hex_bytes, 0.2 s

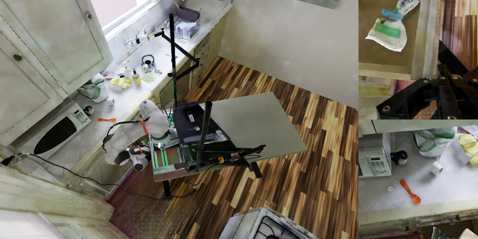R -293 1706 633, 10 79 60, 90 18 -40, 0. Camera 1294, 0 85 53, 100 0 0

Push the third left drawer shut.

8176F585D80A792717FFF
